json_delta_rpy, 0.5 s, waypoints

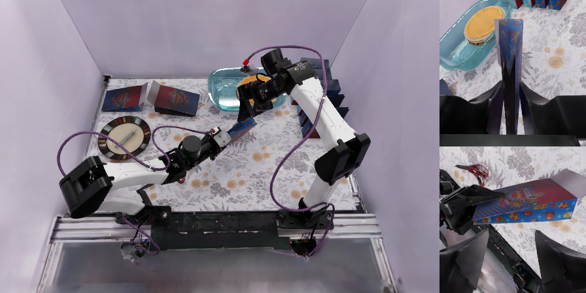R 286 -61 271, 14 61 -78, 61 -67 -42, 66. L 248 12 172, 68 -71 -19, -73 -61 -32, 24. Camera -220 27 942, 49 0 -87, 2 -100 1

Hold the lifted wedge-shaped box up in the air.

{"right": {"position": {"x": 28.7, "y": 59.7, "z": 8.2}, "rotation": {"roll": 0.0, "pitch": 10.7, "yaw": -25.3}}, "left": {"position": {"x": 34.5, "y": 50.4, "z": 7.2}, "rotation": {"roll": 5.3, "pitch": -10.5, "yaw": 25.3}, "grip": 0.00}}
